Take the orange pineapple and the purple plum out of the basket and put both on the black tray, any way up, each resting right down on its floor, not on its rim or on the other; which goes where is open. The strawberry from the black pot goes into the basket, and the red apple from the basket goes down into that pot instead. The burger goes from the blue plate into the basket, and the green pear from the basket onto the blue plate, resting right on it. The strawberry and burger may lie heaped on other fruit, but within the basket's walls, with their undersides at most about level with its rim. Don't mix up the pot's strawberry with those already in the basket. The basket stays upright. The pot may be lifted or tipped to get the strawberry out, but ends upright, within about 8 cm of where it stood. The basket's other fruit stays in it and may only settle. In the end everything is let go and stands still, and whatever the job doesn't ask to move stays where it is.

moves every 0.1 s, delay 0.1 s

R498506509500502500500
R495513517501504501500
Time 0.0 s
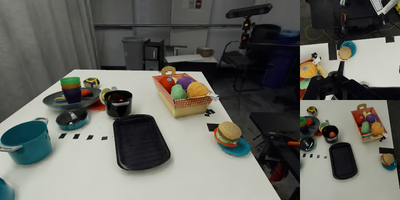C529 R562493331531595502487506401088e659422318

R493521528502510502500
R491527537503515503500
R491531542504520503500
R492531543504522503500
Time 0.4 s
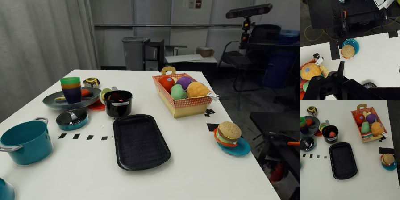C529 R561499337529596499478506403088e658422319

R492531543505523504500
R493530542505523504500
R493530541505523504500
R494529541505523504500
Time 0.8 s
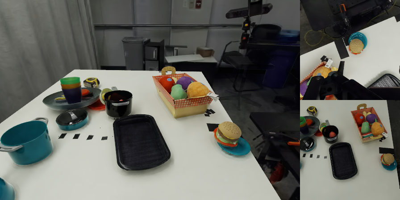C529 R558508349525597496456507410088e655421320

R494530541505523503500
R493530541505523503500
R493531541505523503500
R493531540505523503500
